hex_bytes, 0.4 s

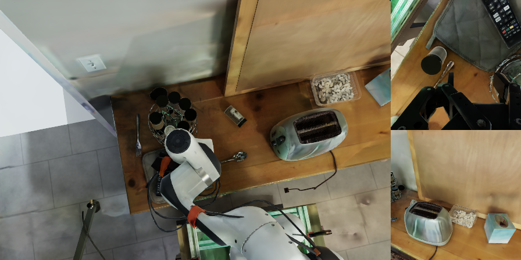R -13 1285 185, 8 100 -1, -77 7 64, 62. Camera 1448, 0 97 23, 100 0 0

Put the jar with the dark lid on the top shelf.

78B6569277B997C8544C3
